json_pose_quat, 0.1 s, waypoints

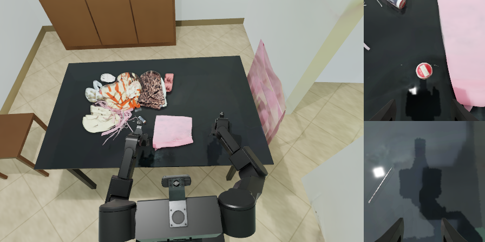R 518 -277 56, 14 -6 -99, -22 -97 3, 35. L 502 188 101, 55 -12 -83, -21 -98 0, 50. Camera -121 -8 1211, 55 -3 -84, -7 -100 0
{"right": {"position": [0.518, -0.277, 0.056], "rotation": [0.023, 0.991, -0.111, 0.075], "gripper": 0.035}, "left": {"position": [0.502, 0.188, 0.101], "rotation": [0.032, 0.950, -0.102, 0.294], "gripper": 0.050}}

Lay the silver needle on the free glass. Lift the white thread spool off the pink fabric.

{"right": {"position": [0.524, -0.245, 0.062], "rotation": [0.021, 0.982, -0.172, 0.080], "gripper": 0.036}, "left": {"rotation": [0.033, 0.949, -0.101, 0.298]}}
